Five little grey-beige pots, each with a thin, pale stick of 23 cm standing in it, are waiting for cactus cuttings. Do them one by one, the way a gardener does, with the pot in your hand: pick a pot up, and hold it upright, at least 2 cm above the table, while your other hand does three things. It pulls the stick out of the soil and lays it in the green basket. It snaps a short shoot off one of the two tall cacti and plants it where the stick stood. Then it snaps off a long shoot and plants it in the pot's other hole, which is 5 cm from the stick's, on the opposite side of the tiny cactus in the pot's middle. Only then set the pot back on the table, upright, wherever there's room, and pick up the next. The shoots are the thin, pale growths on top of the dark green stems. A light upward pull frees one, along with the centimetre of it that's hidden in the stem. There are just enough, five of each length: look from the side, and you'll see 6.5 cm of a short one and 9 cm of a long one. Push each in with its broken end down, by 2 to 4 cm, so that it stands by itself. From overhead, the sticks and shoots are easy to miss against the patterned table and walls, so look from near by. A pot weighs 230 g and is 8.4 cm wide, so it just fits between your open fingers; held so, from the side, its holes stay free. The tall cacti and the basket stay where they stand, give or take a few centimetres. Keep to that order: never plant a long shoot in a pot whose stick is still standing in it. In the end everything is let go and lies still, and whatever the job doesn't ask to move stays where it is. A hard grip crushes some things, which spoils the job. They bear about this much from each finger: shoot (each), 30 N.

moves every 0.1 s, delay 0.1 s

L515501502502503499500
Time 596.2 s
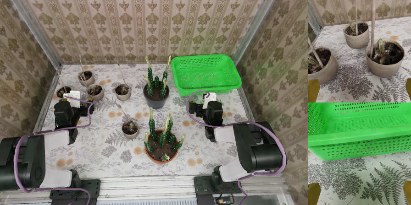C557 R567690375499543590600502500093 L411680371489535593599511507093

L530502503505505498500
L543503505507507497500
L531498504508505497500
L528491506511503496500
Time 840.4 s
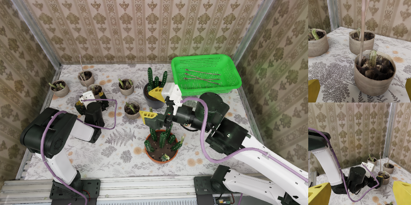C557 R495610322407504537537499593069 L423685377458520589590494544092

L506510500498490504500
L503508500498490504500
L506511501497492504500
L506510500497493504500
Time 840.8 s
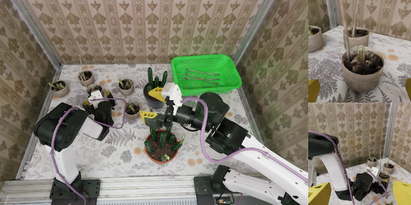C557 R495610322407504537537499593069 L428687379454519587588495548092

L503509499497493504500
L501509499497494504500
L500509498497494504500
L500509498497495504500
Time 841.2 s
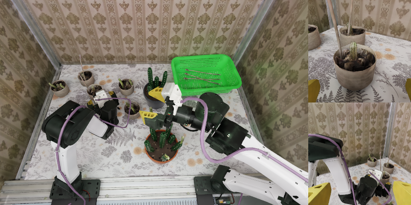C557 R495610322407504537537499593069 L432689380451517586586495550092

L501508499497495504500
L501506499497495504500
L498504498497496503500
L496505497497496503500
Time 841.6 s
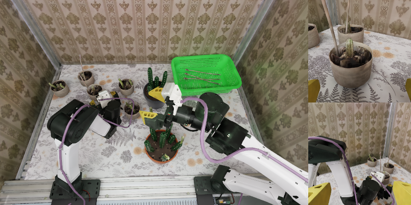C557 R495610322407504537537499593069 L435690381450517585586496552092

L494506496496496503500
L494506496496496504500
L494505496496497503500
L495505496496497503500
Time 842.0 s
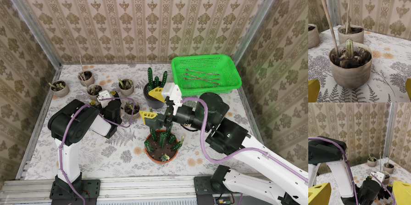C557 R495610322407504537537499593069 L434690381449516584585496552092

L496505496496498503500
L497503497498498502500
L498501498
hold
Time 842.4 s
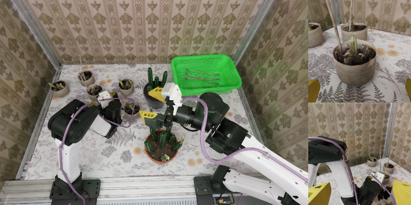C557 R495610322407504537537499593069 L433691380447518583584500554092

hold
hold
hold
L490506509500497500500
L480512519500493500500
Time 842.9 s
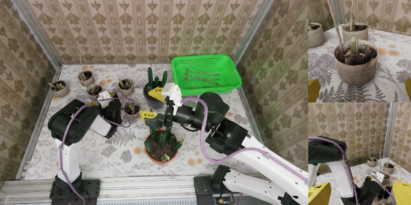C557 R495610322407504537537499593069 L433691380446518582584500555092

L475517526500491500500
L472518526500491500500
L480511517500494500500
L483507515500495500500
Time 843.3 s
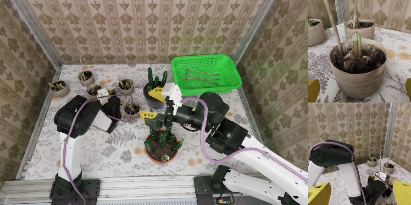C557 R495610322407504537537499593069 L428696386441518579580501560092

L484503515500495500500
L483504515500495500500
L482505512499495501500
L484507510498496501500
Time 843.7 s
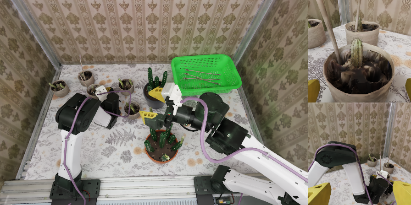C557 R495610322407504537537499593069 L424697392437517576577499564092

L486506509498496501500
L487505508498497501500
L487505507498497501500
L488505506498497501500
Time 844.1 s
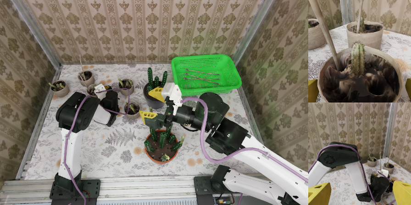C557 R495610322407504537537499593069 L422698394435517574575500566092

L491504506499498500500
L495503506
L495503505
L495504504
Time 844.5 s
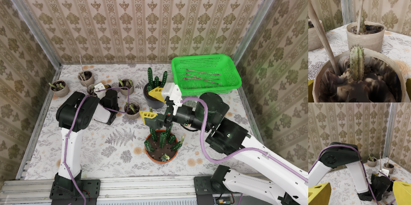C557 R495610322407504537537499593069 L421698396434517573574500567092

L494504502
L495504502
L495504502
L495503502
L495503502
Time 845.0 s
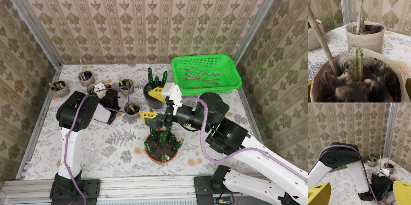C557 R495610322407504537537499593069 L421698396434518573574501567092

L496502501
L498501501
hold
hold
